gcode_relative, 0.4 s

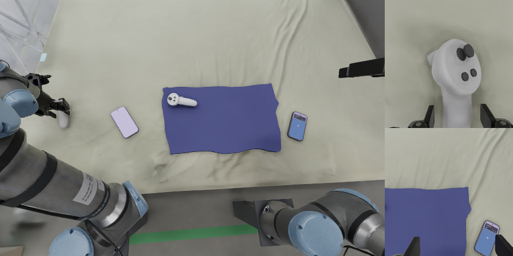R 374 -382 452, 51 3 -86, 4 -100 -1, 87. L 498 593 35, 0 0 -100, 24 -97 0, 57. Camera 137 28 756, 35 -5 -94, -5 -100 4

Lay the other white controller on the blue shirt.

T2 G91 G1 X-0.5 Y0.5 Z1.6 A0.0 B0.0 C0.4 S16.3
